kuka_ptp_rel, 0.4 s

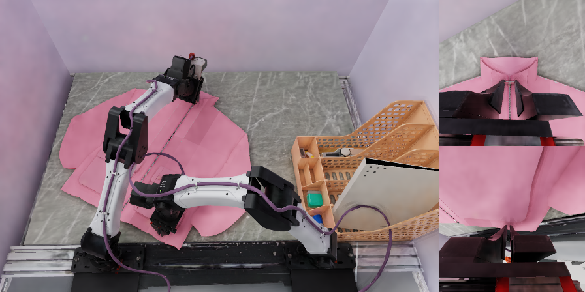R joints 77 128 99 -54 1 103, 79 155 28, 5 13 -99, -44 -89 -14, 7. L joints -20 145 123 -25 6 3, 583 71 41, 61 -35 -72, -45 -89 5, 25. Camera -177 8 937, 52 -3 -86, -2 -100 2

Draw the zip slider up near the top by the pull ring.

R: PTP_REL {A1 0.00, A2 0.05, A3 0.08, A4 -0.03, A5 0.00, A6 0.00}
R: GRIP(0.0)
L: PTP_REL {A1 -0.08, A2 0.31, A3 0.60, A4 -0.50, A5 -0.03, A6 0.03}
L: GRIP(0.0)
